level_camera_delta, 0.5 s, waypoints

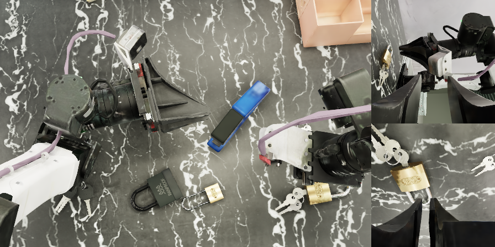R 236 685 88, -21 98 -1, 10 4 99, 10. L 26 597 170, 97 -1 25, 0 -100 -1, 29. Camera 750, 1 97 24, 100 -1 0

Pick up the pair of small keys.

R497484547501559497500 L503519469496528501501
